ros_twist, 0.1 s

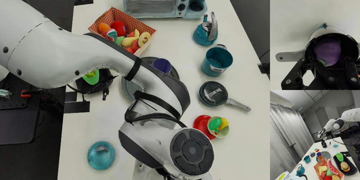R 682 -418 64, 9 4 -99, 29 95 7, 59. Camera 559 -465 692, 4 45 -89, 100 -9 0

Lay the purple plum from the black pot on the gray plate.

twist: {linear: {x: 0.008, y: -0.015, z: 0.169}, angular: {x: -0.02, y: 0.01, z: 0.02}}
gripper: {position: 0.020}
